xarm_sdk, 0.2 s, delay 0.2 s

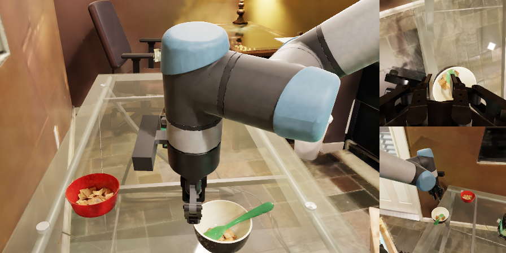R 441 43 139, 7 -20 -98, 32 -92 21, 28. Camera 295 433 497, 33 -83 -45, -93 -37 0
arm.set_servo_cartesian([441.0, 42.9, 138.9, 168.0, 0.1, 19.3])
arm.set_gripper_position(283)

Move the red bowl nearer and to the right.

arm.set_servo_cartesian([566.7, 41.3, 142.5, 166.5, 0.1, 19.3])
arm.set_gripper_position(285)
